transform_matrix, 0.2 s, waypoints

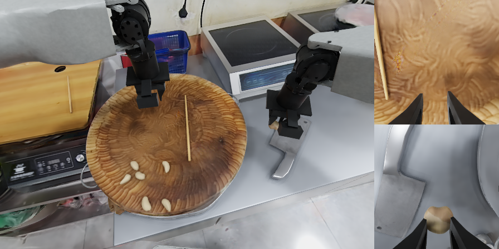R 510 -227 136, 0 1 -100, 21 98 1, 24. L 533 123 209, 3 2 -100, -21 98 1, 26. Camera 198 -15 555, 57 9 -81, 7 -100 -6
right matrix: -0.978 0.209 0.005 0.510 0.209 0.978 0.005 -0.227 -0.004 0.006 -1.000 0.136; gripper: 0.024
left matrix: -0.978 -0.206 0.031 0.533 -0.205 0.979 0.016 0.123 -0.034 0.010 -0.999 0.209; gripper: 0.026

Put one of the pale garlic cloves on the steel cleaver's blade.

right matrix: -0.961 0.276 0.013 0.519 0.276 0.961 0.011 -0.271 -0.009 0.014 -1.000 0.084; gripper: 0.017
left matrix: -0.975 -0.219 0.026 0.511 -0.218 0.976 0.020 0.059 -0.030 0.014 -0.999 0.197; gripper: 0.027
